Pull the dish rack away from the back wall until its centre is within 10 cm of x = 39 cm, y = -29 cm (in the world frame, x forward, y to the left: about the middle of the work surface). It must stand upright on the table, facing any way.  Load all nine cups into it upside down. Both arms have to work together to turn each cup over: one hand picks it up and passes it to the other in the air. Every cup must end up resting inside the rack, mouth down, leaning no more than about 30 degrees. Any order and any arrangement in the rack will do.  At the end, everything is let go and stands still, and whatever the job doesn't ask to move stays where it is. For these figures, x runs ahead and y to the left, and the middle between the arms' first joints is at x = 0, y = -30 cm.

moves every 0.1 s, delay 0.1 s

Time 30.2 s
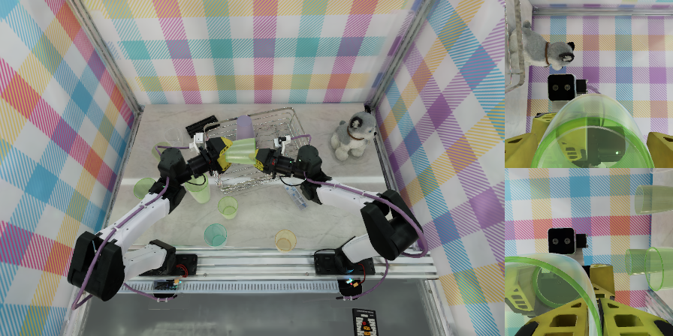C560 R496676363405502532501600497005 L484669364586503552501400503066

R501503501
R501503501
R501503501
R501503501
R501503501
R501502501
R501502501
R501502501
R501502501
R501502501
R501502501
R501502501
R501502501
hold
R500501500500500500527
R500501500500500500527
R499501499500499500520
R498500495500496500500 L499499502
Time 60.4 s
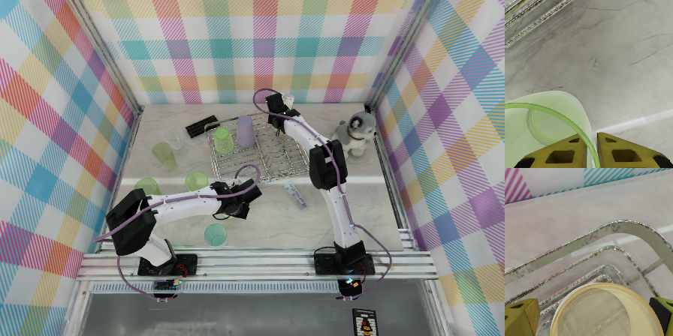C560 R533717439519568571596501474068 L482725336505596528596503472005

R473421449511495536524 L500420491496484460495
R468405445515494543524 L508414500497482452495
R466393446519495546513 L517419514495484450495
R466388446520495547500 L525421526494487449495
R467390444518493547500 L534419539497491446495
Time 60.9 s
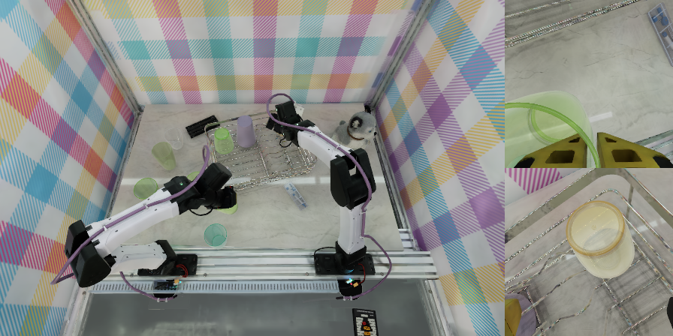C560 R530703417495568573591533475091 L480701337541586529591459493005

R467397439516490547500 L540411546501495443495
R468405433514486550500 L539405548506500441495
R468410428513483552500 L537401547510503440495
R470417426512480553500 L532406543511506444495
R472421427512478554500 L527414536512507448495
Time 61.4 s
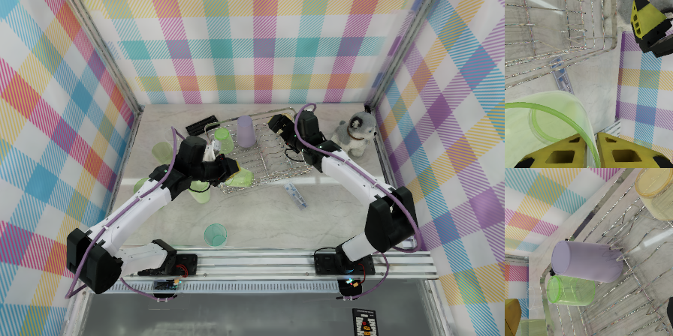C560 R524681393459549577563576485091 L490681355579550535551414507005

R475432431511477551500 L521430527510508456495
R478439434510477548500 L516439521510507462495
R481446444510480541500 L510451514507504472495
R485449450510482536500 L506460511505501479495
R489456464509488527500 L502467504505500486495
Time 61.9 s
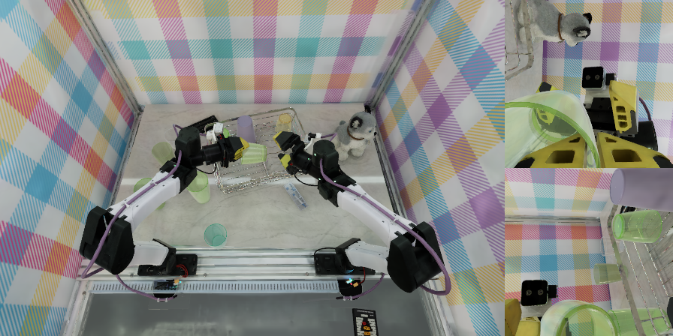C560 R519677372429522567521597490091 L497669368593514534512401507005

R494463474507492520500 L500473501506500490495
R496462481508495514500 L500478499506501493495
R497461484510495511500 L499480499506501494495
R497460485511495509500 L499481499506501495495
R497461486511495508500 L499482499506501495495
